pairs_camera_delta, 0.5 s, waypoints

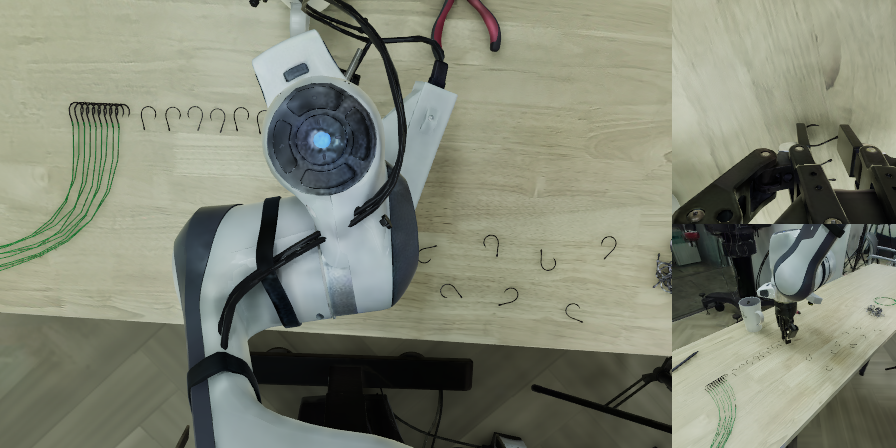R -9 -107 723, 0 -16 99, -33 93 15, 28. Camera 751, -2 15 -99

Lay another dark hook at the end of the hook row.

position x=+4 y=-9 z=+2 rotation rx=-0.7 ry=+1.4 rz=-4.9 grip=-28
